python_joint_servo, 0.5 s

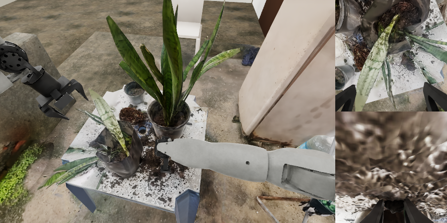R joints -51 -21 89 90 67 6 72, 542 68 14, 46 -3 -89, 6 100 0, 23. L joints 75 80 -77 -106 9 -17 77, 522 373 331, 7 -32 -94, -74 61 -27, 84. Torso joints -450. Base. Camera 157 60 743, 65 1 -76, 1 -100 0
right.servo_j([-0.898, -0.372, 1.558, 1.566, 1.166, 0.111, 1.261])
right.gripper.move(0.023)
left.servo_j([1.313, 1.400, -1.336, -1.845, 0.149, -0.298, 1.342])
left.gripper.move(0.084)
torso.move(-0.450)
base.move(0.000, 0.000, 0.000)

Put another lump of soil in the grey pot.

right.servo_j([-0.898, -0.374, 1.558, 1.566, 1.166, 0.111, 1.248])
right.gripper.move(0.018)
left.gripper.move(0.085)
